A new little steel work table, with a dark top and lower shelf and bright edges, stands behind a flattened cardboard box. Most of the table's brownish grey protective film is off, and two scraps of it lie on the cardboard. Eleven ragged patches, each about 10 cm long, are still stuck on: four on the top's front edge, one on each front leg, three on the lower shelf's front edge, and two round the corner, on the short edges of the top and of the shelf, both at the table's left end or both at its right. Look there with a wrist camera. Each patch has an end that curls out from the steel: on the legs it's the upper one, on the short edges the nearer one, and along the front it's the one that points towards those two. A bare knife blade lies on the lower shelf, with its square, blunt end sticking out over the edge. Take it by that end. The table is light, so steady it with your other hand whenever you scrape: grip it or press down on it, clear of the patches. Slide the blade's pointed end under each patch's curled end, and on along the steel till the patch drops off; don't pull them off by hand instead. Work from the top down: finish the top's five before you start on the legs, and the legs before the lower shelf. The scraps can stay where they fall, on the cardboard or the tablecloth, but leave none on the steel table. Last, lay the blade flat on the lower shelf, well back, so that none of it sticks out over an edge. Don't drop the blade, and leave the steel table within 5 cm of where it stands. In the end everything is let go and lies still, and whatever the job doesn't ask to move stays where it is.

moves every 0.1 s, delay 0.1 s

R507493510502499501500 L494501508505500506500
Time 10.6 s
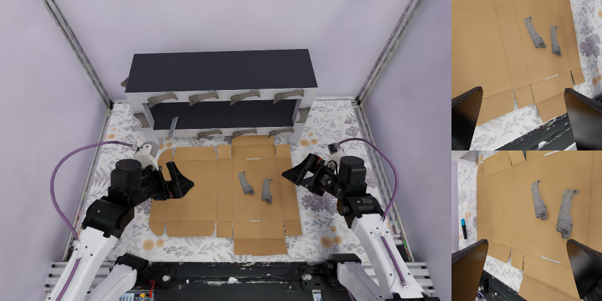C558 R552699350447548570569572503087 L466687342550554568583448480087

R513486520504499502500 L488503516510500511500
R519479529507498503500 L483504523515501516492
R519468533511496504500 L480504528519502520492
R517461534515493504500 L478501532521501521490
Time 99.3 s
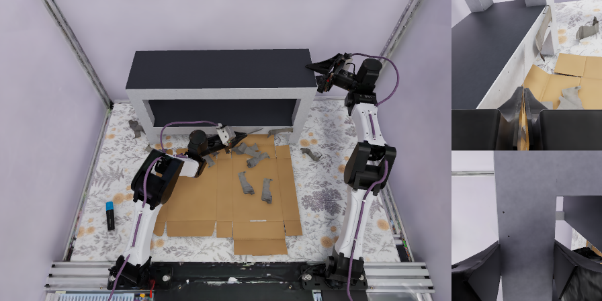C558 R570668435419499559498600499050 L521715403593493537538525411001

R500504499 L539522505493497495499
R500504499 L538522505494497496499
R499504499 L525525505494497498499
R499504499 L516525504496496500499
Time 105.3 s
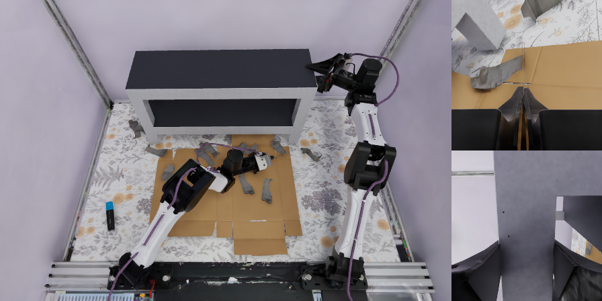C558 R570668435419499559498600499050 L546739393593508535529541414001

R500504499 L500500500500500500499
R500504499 L506503492500503500499
R500504499 L505499494501503499499
R500504499 L507498492502504498499
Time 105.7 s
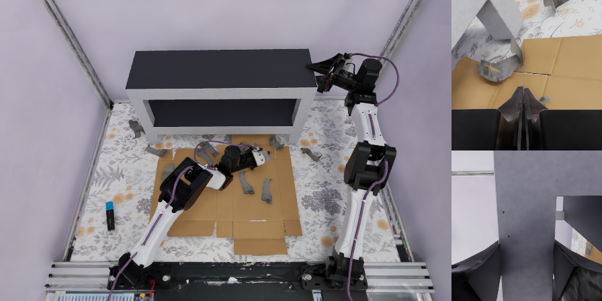C558 R570668435419499559498600499050 L544739397591509540533541415001

R500504499 L507498491502504498499
R499504499 L507498491502504498499
R499504499 L507498491502503498499
R499504499 L507498492502503498499
R500504499 L506498493502503498499
R500504499 L504498494502503498499
R500504499 L503498495502502498499
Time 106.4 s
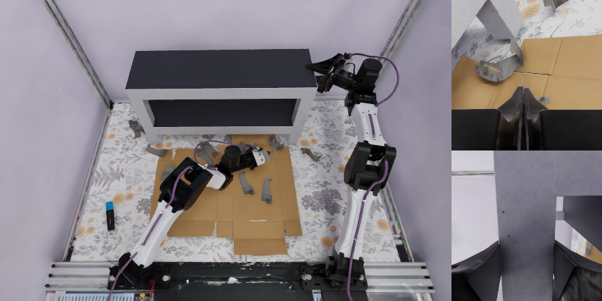C558 R570668435419499559498600499050 L544739397591509540533540415001

R499504499 L503498496502502499499
R499504499 L502498497
R499504499 L502499498
R500504499
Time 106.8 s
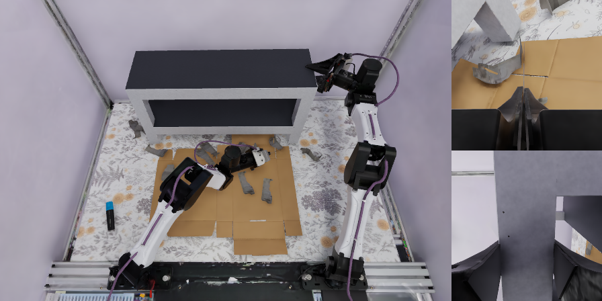C558 R570668435419499559498600499050 L544738396592509538532541414001

R500504499
R500504499
R499504499
R499504499
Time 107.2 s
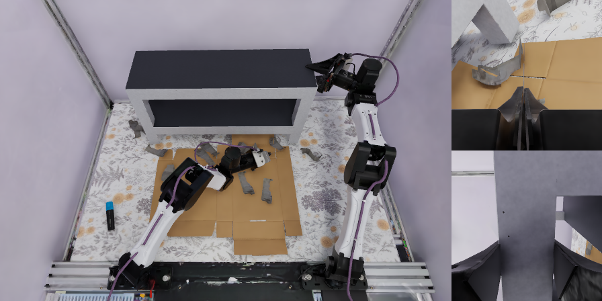C558 R570668435419499559498600499050 L545738395592508538531541414001

R499504499
R500504499
R500504499
R500504499
R500504499 L498487499
R499504499 L497475497
R499504499 L495462496501498500499
R499504499 L494451495502496501499
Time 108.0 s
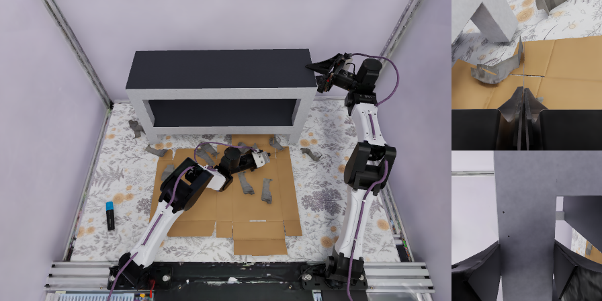C558 R570668435419499559498600499050 L544739394592509538531540414001

R500504499 L493439496505492501499
R500504499 L492434496507489501499
R500504499 L489437496508485503499
R500504499 L486443497508482504499
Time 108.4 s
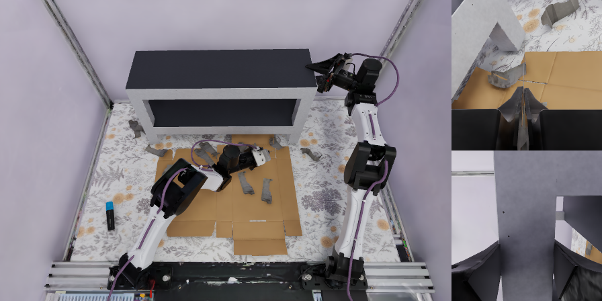C558 R570668435419499559498600499050 L542727391590510542535543416001

R499504499 L483448499508480505499
R499504499 L481449500508479506499
R499504499 L480449501508478506499
R500504499 L479448500508477507499
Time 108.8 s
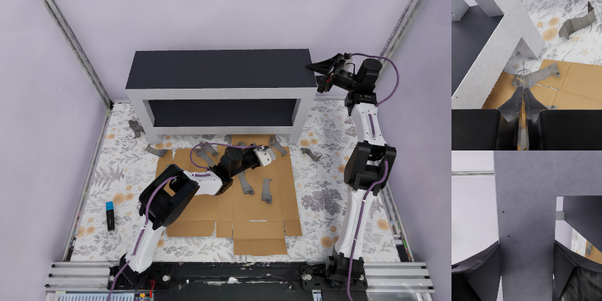C558 R570668435419499559498600499050 L539715389582510556544550425001

R500504499 L482460502506482505499
R500504499 L485473503504487504499
R499504499 L487486505502492502499
R499504499 L490493504501494502499
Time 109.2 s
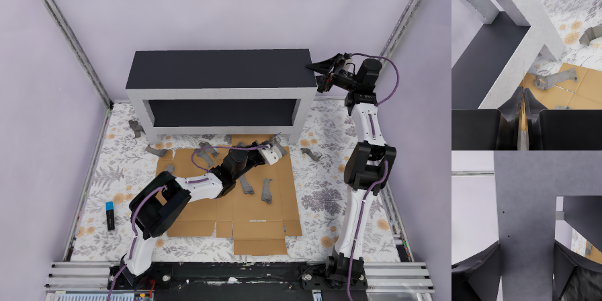C558 R570668435419499559498600499050 L538705388574510567552556435001

R499504499 L492491503501496501499
R500504499 L494488503501497500499
R500504499 L494488502
R500504499 L497487501
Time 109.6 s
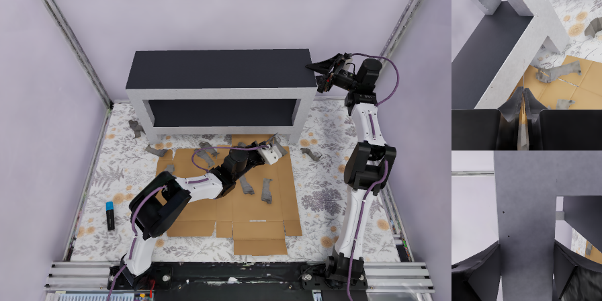C558 R570668435419499559498600499050 L536706388571512569552556436001

R499504499 L499487500
R500504499 L500493500
R500504499
R500504499
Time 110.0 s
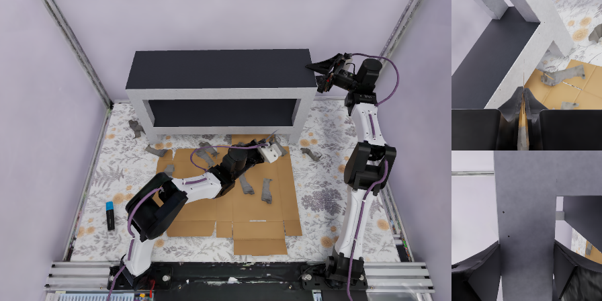C558 R570668435419499559498600499050 L535703388571510570554557437001

R499504499
R499504499
R499504499
R500504499
R500504499
R500504499
R499504499
R499504499 L499502514
R499503499 L499503527
R500502499 L498504540
L497507548500500501499
R500501499499499499508 L498512547
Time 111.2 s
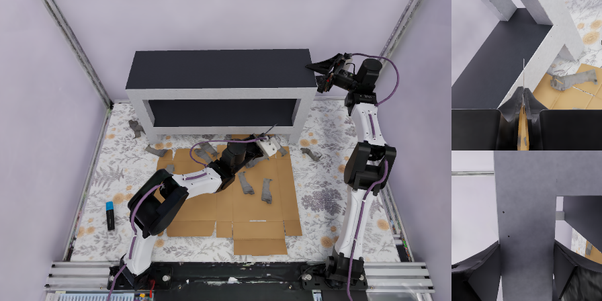C558 R570668435419499559498600499050 L534701395570508571555556439001

L500513544499503503499
R499500499499499499514 L502511543499503502499
R499499499500499499513 L501511542499503502499
R500498499500499499510 L501510529499503502499
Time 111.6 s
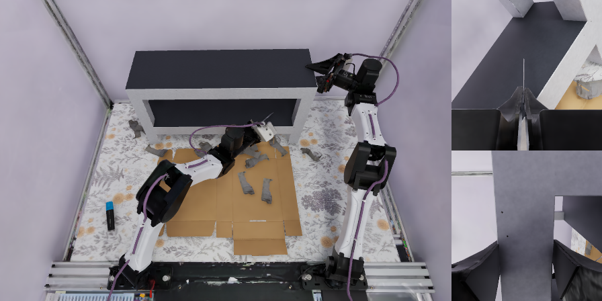C558 R570669435419500559499600498057 L533702410570508571556557439001

R500493500501500500516 L501512526498503502499
R500492500501500500515 L501512523498503502499
R500490500501500500511 L503509525499503502499
R501485500503501500500 L500510521
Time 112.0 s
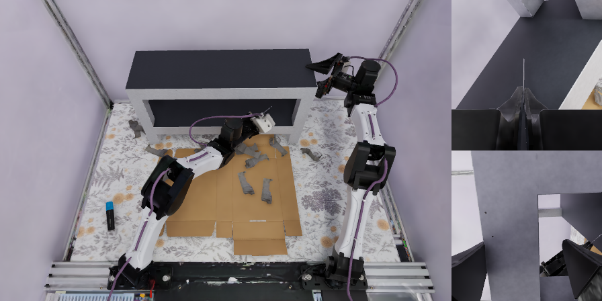C558 R570672435418501557499600496078 L533703418570508571555557439001

R501485501503502500509 L499512518498501502499
R500485501504502499509 L500513515
R500485500504501499507 L502512514
R501485500504501499500 L501512513
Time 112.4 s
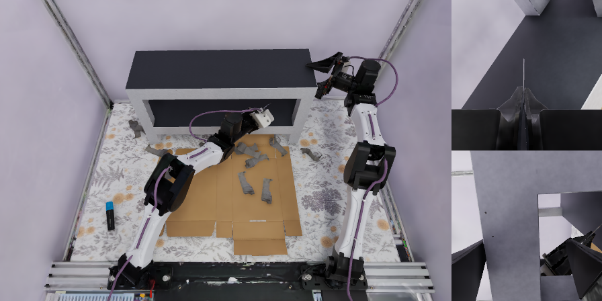C558 R570671435418502557499600495086 L533704422571509570554557438001

R501489500503501500500 L500513512
R501495500 L499513512
L499513512
R500498500 L499512512
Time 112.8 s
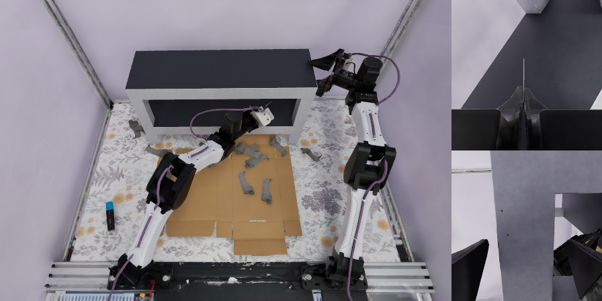C558 R570669435418501557499600498086 L534705425571509570554557438001

L500510509
L500509507
L500507505
L500506505
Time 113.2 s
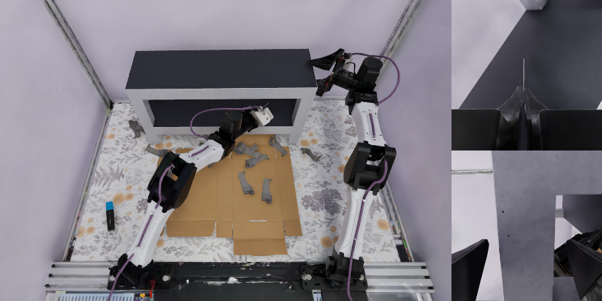C558 R570669435418500558499600498086 L533707426571510570554557438001

L500506505
R500497499 L500506505
R500496499 L500506504
R500496499 L499506503
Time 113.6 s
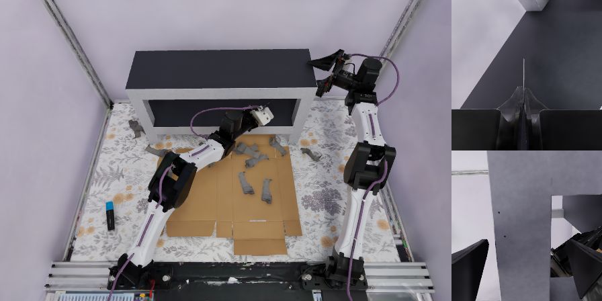C558 R570669435419500558498600497086 L534707427571510570553557438001

R500497499 L499503501
R500496499
R499497499
R499497499
R500497499
R500497499 L500501500500500500514
R500497499 L500501500500500500513
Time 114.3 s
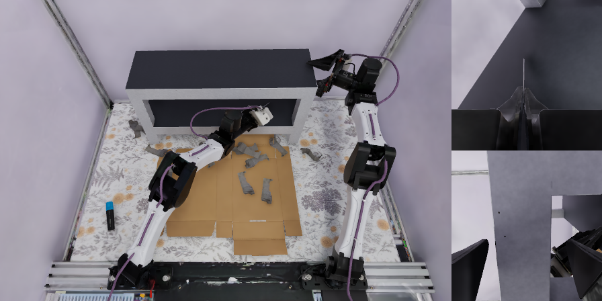C558 R570669435419500558498600497086 L533708427571510570553557437002

R499497499 L500501500500500500511
R500497499 L502503498
R500497499 L502504498
R500497499 L502504498
R500497499 L502504498
R510497492 L502499492
R521497484 L501494487
R527498475 L501493474
